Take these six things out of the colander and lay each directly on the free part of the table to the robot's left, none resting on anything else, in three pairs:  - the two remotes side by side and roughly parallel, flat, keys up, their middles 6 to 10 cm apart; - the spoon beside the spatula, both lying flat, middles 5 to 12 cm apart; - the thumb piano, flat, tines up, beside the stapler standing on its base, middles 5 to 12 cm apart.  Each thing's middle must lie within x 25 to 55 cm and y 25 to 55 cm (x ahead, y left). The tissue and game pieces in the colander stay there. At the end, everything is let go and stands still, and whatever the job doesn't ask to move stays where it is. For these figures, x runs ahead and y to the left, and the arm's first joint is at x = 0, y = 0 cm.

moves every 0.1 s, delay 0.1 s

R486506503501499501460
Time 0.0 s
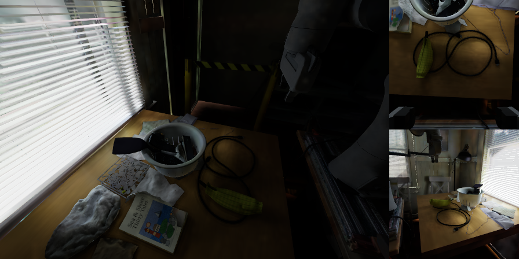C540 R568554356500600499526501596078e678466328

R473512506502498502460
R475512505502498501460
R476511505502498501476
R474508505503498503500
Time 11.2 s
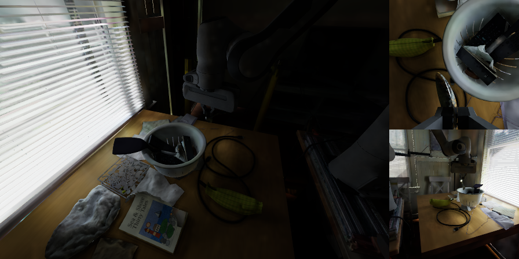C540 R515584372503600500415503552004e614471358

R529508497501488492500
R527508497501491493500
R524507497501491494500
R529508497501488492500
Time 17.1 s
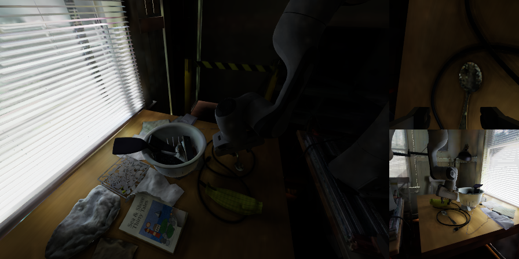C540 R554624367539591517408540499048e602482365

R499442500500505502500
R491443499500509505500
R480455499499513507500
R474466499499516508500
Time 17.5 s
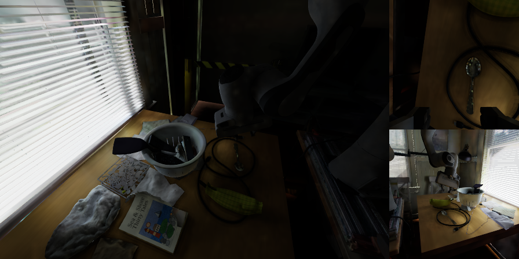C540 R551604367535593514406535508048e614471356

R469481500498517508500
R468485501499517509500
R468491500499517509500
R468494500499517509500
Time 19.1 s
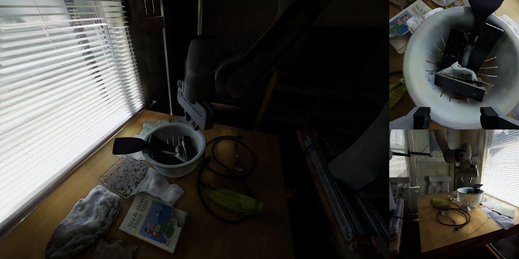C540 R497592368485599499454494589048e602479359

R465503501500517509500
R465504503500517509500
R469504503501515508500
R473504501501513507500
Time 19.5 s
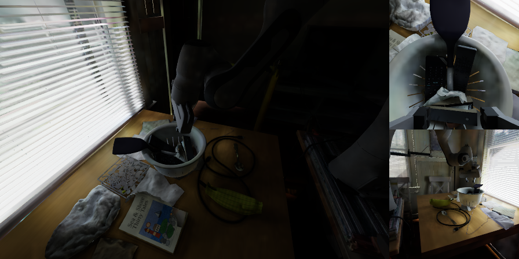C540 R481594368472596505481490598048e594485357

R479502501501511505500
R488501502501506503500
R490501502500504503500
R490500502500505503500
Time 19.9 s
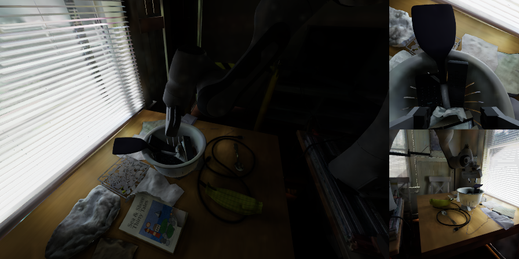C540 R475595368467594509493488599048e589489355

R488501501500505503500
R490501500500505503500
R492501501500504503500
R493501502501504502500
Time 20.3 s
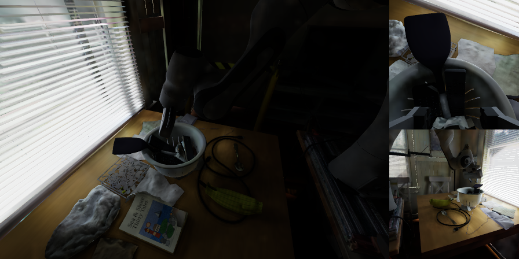C540 R472595368464593510499489599048e587490353

R491501501500504502500
R491500500500503502500
R495500502
hold
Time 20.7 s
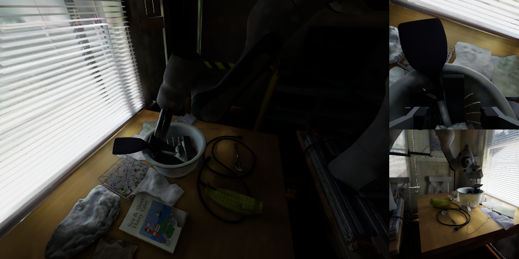C540 R469596368463592512504488599048e586492352

hold
hold
R497508500501499505500
R495518501501498509500
R494532501502497513500
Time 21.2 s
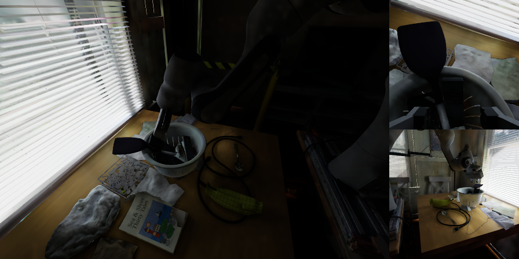C540 R468597368459590513504488599048e584493352

R493533503502496514500
R494519502502498510500
R493514501501499507500
R491511502501499506500
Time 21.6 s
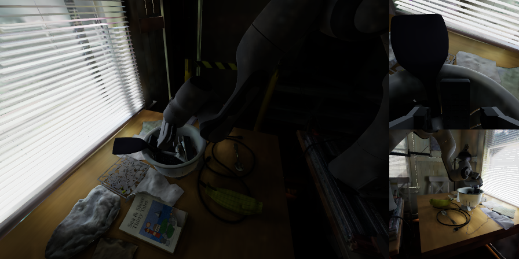C540 R466608369444582512502486599048e578503351

R492517501501498506500
R496513502501499503500
R494505502
R493503501500500501500
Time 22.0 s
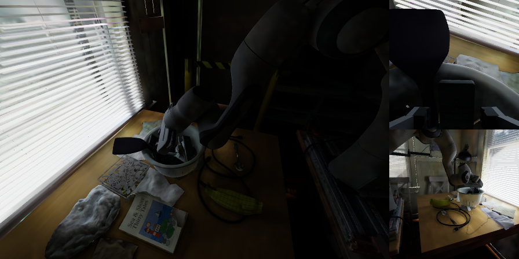C540 R463613369439578512500485599048e575509350

R494508502
R496509501
R496505502
R495503501
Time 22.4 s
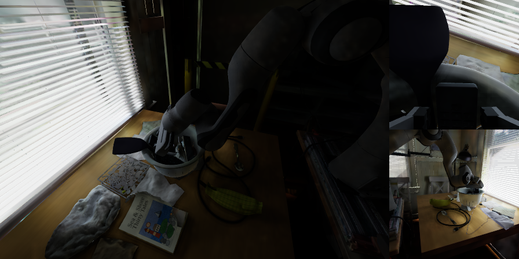C540 R461616370438578512500485599048e573512350

R495506502
R495506501
R497503501
hold
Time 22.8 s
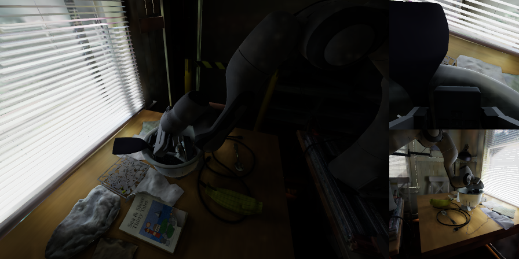C540 R460618370438578512500485599048e573514350

hold
hold
R500500501500500500493
R500499500500500500493
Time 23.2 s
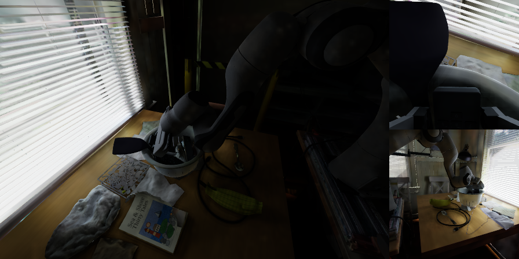C540 R460618370438578512500485599046e573514350

R500500500500500500486
R500500500500500500486
R500500500500500500493
R500500500500500500493
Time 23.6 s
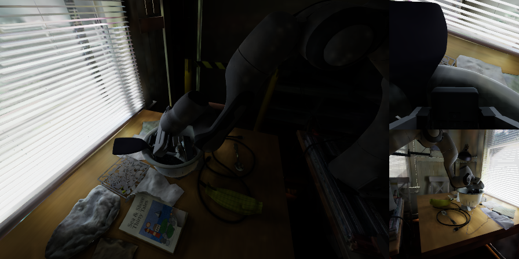C540 R460618370438578512500485599044e573514350

R500500500500500500493
hold
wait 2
R501494501499501503490
R502489502499502506490
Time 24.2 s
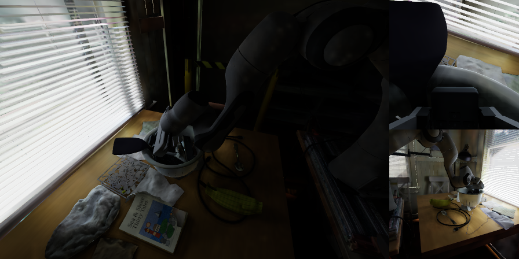C540 R459618370438577512501485599044e573514350

R496481502499502506490
R490477501500502503490
R481467501500502501490
R478461502
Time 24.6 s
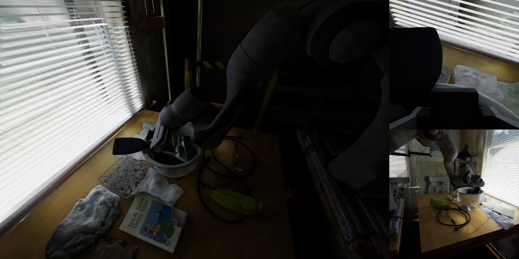C540 R457609371433573513504486599044e574511349

R489455498498502497490
R501452495497503494490
R517451488497502490490
R523453482496502489490
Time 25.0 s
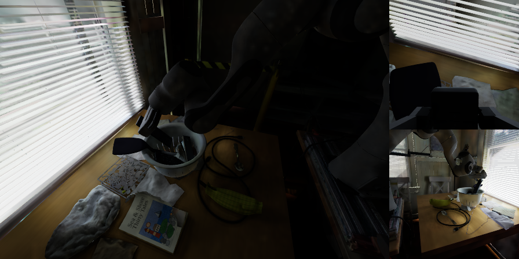C540 R453590370438577513507489599044e579500351

R525472477496502490490
R524488475496502491490
R523498473496502492490
R513497485498501496490
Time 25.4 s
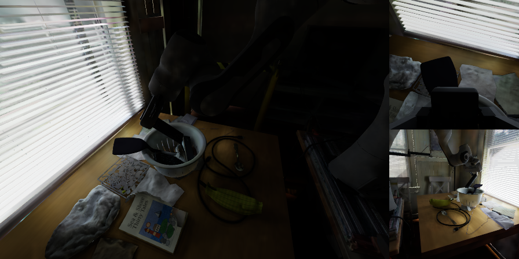C540 R463580359450586510509494599044e589487348

R513498485499502496490
R517508480499502495490
R522510469498502493490
R514501481499501497490
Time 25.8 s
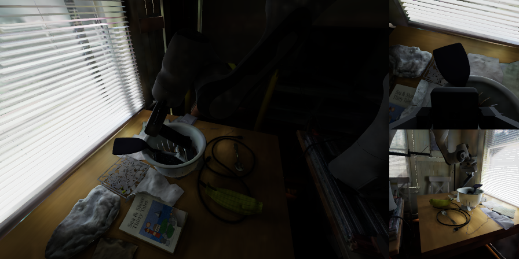C540 R469581350457590508510496599044e592484345

R513501486499502496490
R516506482498502495490
R522509469497502493490
R513502480498501497490
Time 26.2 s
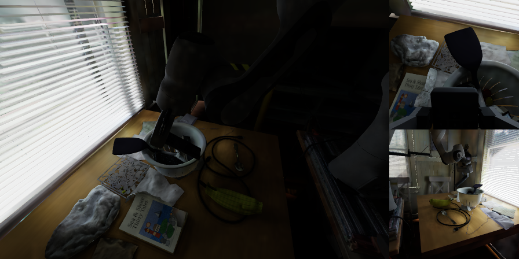C540 R477584339465593506512498599044e594481342

R513503485499501496490
R516506482498502495490
R522508469497502494490
R513501480499502497490
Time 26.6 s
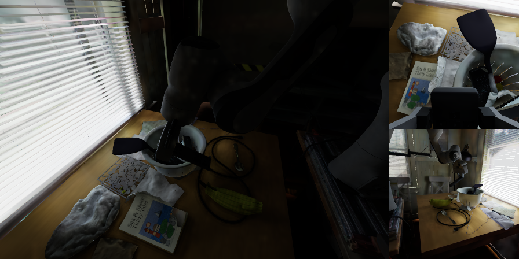C540 R484586329471596503513501599044e596479339

R513503486499502496490
R516507483499502494490
R523510471497502493490
R514504481498501497490
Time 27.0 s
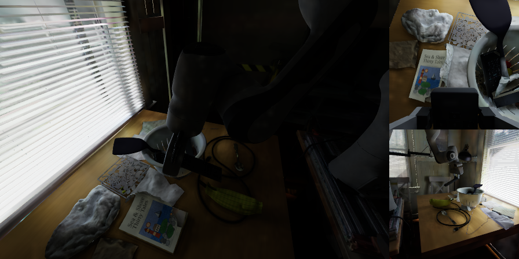C540 R489589322478598502515501599044e597478337

R514506488499501497490
R518511487498502495490
R526516476497502493490
R515508484498502496490
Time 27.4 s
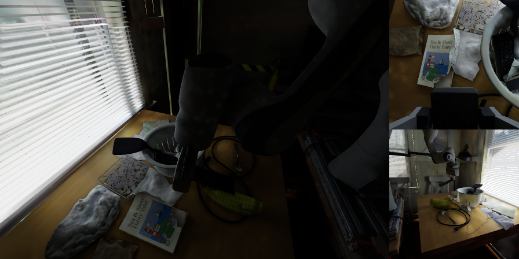C540 R497593314485599499517504599044e598477335

R514509491499502496490
R519513490499502495490
R527520482498502493490
R516512488498501496490
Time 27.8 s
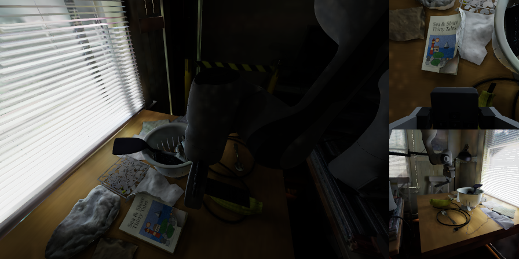C540 R505598308493600497519504598044e599477334

R514512493498501497490
R518517493498502496490
R527524487497502494490
R515515491498502496490
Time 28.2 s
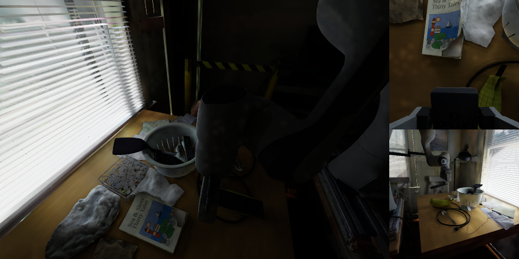C540 R514605303500600494521506598044e598478333

R514513494499502496490
R519516492498502495490
R527524487497502494490
R515515493498501497490
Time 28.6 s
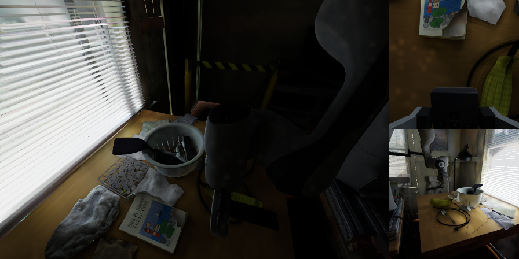C540 R522612299508599491524507597044e596479332

R512515495499501497490
R516519493499501496490
R524528488498502495490
R513518493
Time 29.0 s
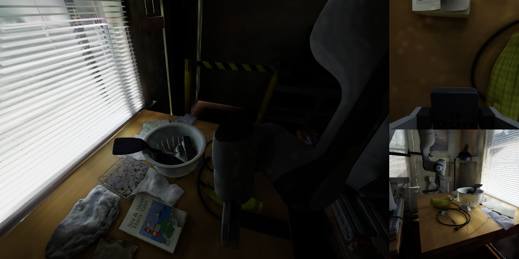C540 R530620296514598488525508596044e593482332

R508518495
R509524495500501499490
R515535492
R508524496
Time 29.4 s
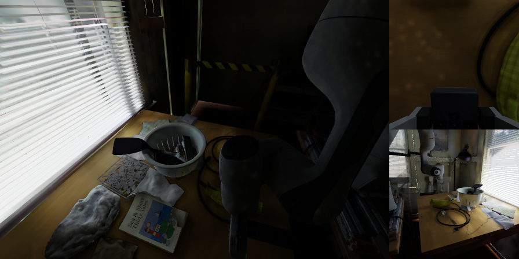C540 R536629292516598487527509596044e589486331

R503518498
R504519498
R506526495
R504523496
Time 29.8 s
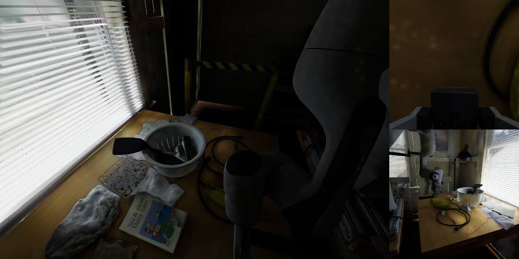C540 R539638291516598487527509596044e584492329

R500514499
R499510501
R499511501
R499510500
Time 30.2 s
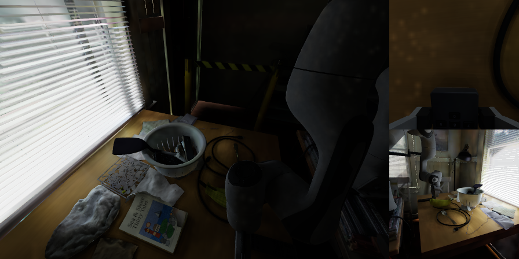C540 R540645290516598487527509596044e580497327

R498509500
R498508501
R498508501
R499508501
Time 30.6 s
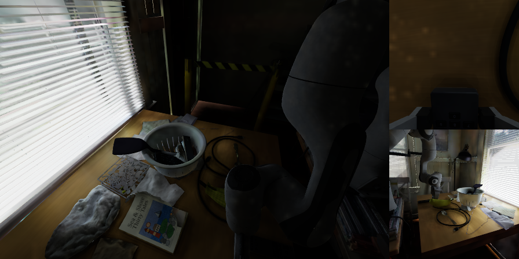C540 R540647290516598487527509596044e579499327

R499505501
R499502501
R499501501
hold
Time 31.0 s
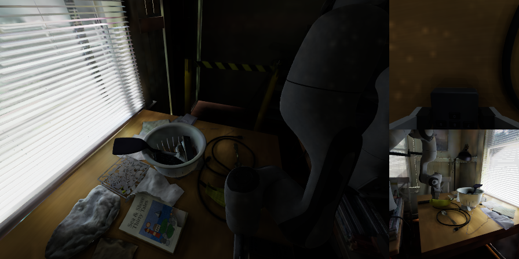C540 R540649290516598487527509596044e578501326

hold
hold
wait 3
R499500500500500500516
R499500500500500500516
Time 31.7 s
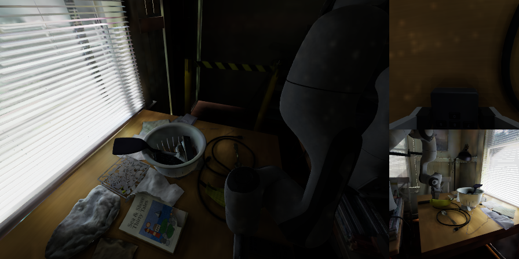C540 R540649290516598487527508596045e578501326

R500500500500500500513
hold
hold
hold
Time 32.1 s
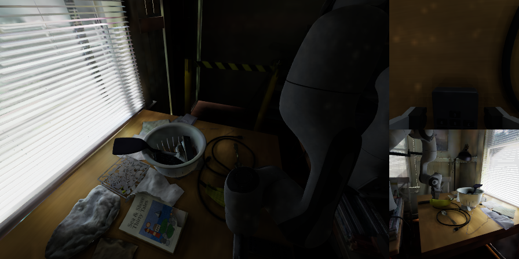C540 R539649290516598487527508596056e578500326

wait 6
R500484501
R499467501
R492450509500497501500
R486446516500495503500
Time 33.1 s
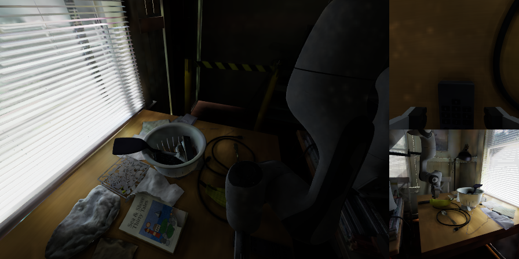C540 R539641290515598488526508596056e582495328

R478452525500494505500
R476456527500493506500
R474458527501493506500
R474457527501493506500
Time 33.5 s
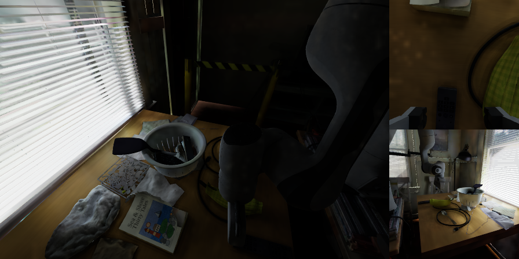C540 R528618302507599490516509598056e594481334

R471460529501492506500
R468465532501492506500
R470477530501493505500
R474484524501494504500
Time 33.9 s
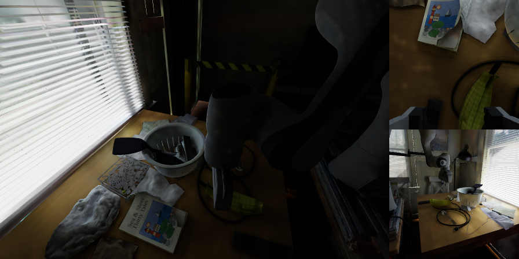C540 R517605313500600492505508600056e600476337

R477488521501495504500
R483492515500496503500
R482495518500496503500
R478497519500495503500
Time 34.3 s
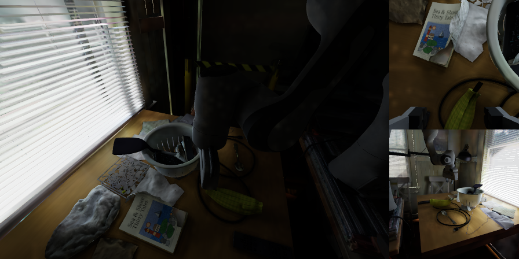C540 R508600321495600493498507600056e600476340

R471495525500495504500
R480497518500497502500
R481499516500497503500
R478500518501495504500
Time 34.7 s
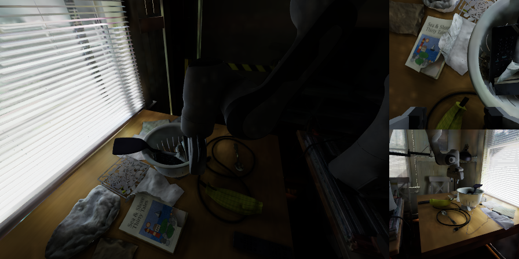C540 R499598330490599493491507599056e596479344

R471501526501495504500
R479502520500497502500
R480501516500497503500
R477499518500495504500
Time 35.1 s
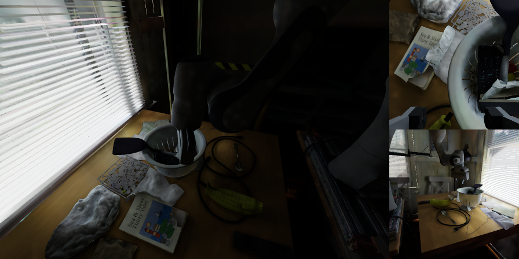C540 R490599338486599493486505599056e593483347

R472501526501495504500
R480502520500497502500
R480501515500497502500
R477499517500495504500
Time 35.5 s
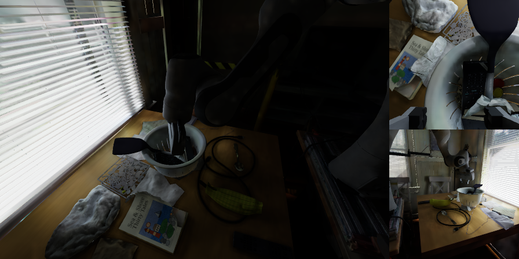C540 R481599347481598493480503598056e589488352

R472500525500495504500
R480502520500497503500
R484500513500497502500
R485499510500497502500
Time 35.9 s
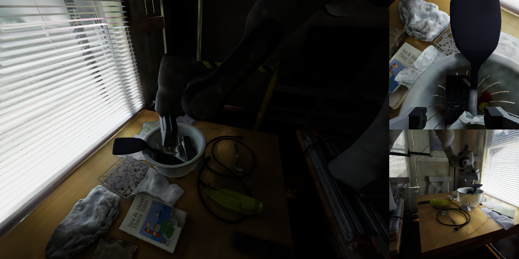C540 R473599355477597493475502597056e586493355

R485500513500498502500
R488501512
R491500507500498501500
R492499505
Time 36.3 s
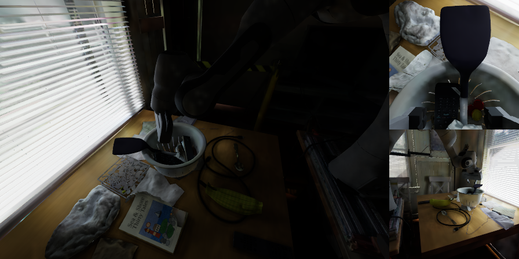C540 R468599359475597493473500596056e584496357

R493500506500498501500
R494501506
R493500505
R493500505500499501500
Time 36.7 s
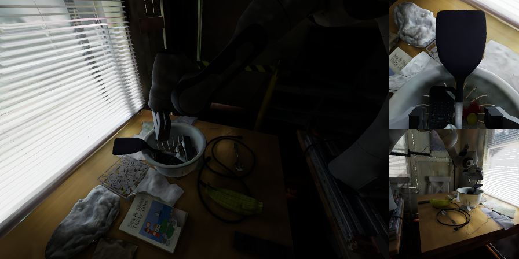C540 R466599361474596492471500596056e583498358

R495500504
R498500502
hold
hold
